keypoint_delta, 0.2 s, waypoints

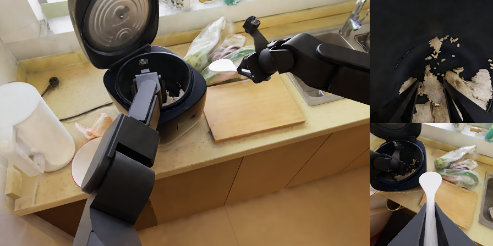R 152 495 504, -44 75 49, 77 3 64, 16. L -116 694 563, -9 91 41, 98 0 21, 50. Camera 773, 0 83 56, 100 0 0

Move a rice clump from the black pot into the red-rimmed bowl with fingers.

R500500500512501510488500490 L504507500497502496506503498
